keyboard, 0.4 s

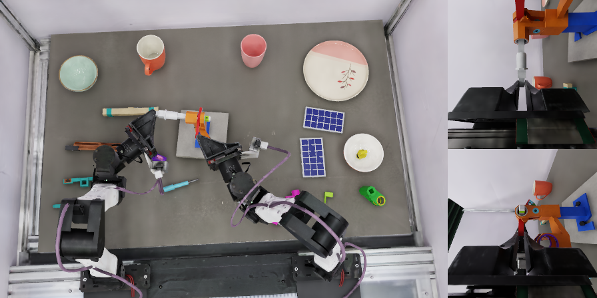R -63 1265 368, -40 -1 92, 0 100 1, 13. L -200 1266 434, 76 1 65, 0 100 -2, 13. Camera 1441, 0 97 26, 100 0 0

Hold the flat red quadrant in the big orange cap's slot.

R> x13 L> d1 x13
